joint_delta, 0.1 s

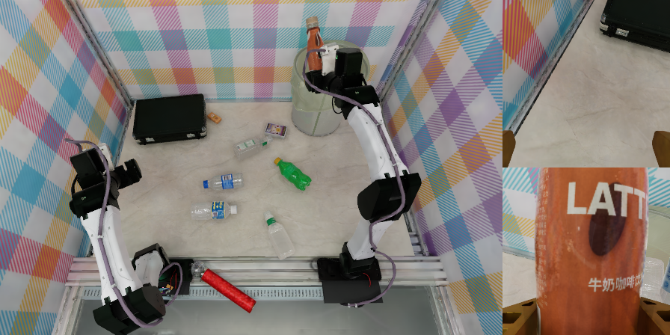R joints 10 103 111 -34 -2 -7, 527 -206 360, 87 20 -45, 26 -96 8, 54. L joints 25 50 59 -53 1 0, 235 415 253, 65 30 -70, 42 -91 0, 91. Camera -159 -1 970, 50 1 -87, 0 -100 -2

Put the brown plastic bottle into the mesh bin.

R466523483630519532478 L500500500500500500501
